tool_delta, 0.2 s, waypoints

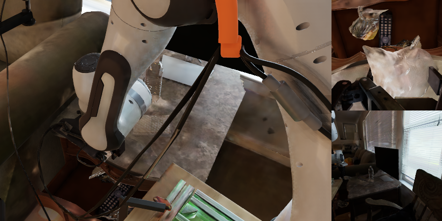R -98 789 556, 4 100 5, -83 1 56, 71. Camera 875, 8 73 68, 99 -10 0

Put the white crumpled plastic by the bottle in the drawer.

R529503517504497522460
